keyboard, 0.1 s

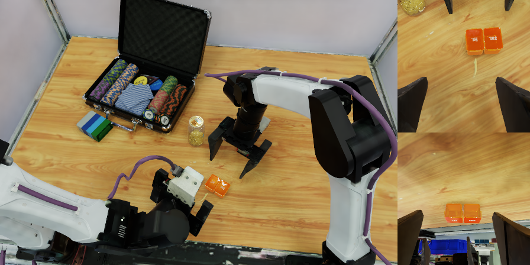R 83 682 349, -17 96 -22, 82 1 -57, 86. L -19 657 250, 51 41 76, 82 6 -58, 87. Camera 719, 0 84 55, 100 0 0

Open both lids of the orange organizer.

R> f1 L> d2 f3
